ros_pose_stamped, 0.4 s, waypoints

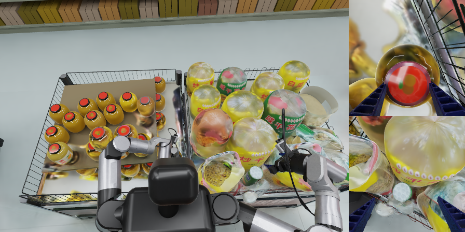R 234 -522 405, 48 25 -84, 48 -88 1, 103. L 392 -15 132, 30 -13 -94, -40 -92 0, 68. Camera -101 -34 1408, 53 -1 -85, -5 -100 -2
right_pose: {position: {x: 0.2340, y: -0.5221, z: 0.4046}, orientation: {x: -0.928, y: -0.240, z: -0.278, w: 0.065}}
right_gripper: {position: 0.1034}
left_pose: {position: {x: 0.3923, y: -0.0153, z: 0.1319}, orientation: {x: 0.965, y: -0.203, z: 0.164, w: 0.035}}
left_gripper: {position: 0.0684}

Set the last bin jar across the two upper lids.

left_pose: {position: {x: 0.4005, y: -0.0025, z: 0.2950}, orientation: {x: 0.964, y: -0.204, z: 0.168, w: 0.036}}
left_gripper: {position: 0.0278}
